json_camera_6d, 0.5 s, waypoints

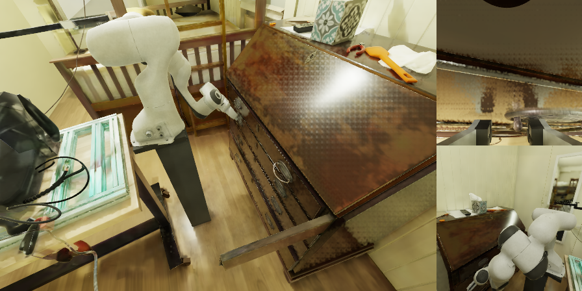R 109 -180 1179, 69 59 42, 22 39 -90, 31. Camera 772, -9 -71 -70
{"arm": {"position": [0.109, -0.180, 1.179], "rotation": [0.695, -0.706, -0.139, 0.215, 0.388, -0.896], "gripper": 0.031}}

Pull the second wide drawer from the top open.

{"arm": {"position": [0.112, -0.179, 1.179], "rotation": [0.696, -0.707, -0.128, 0.221, 0.380, -0.898], "gripper": 0.031}}
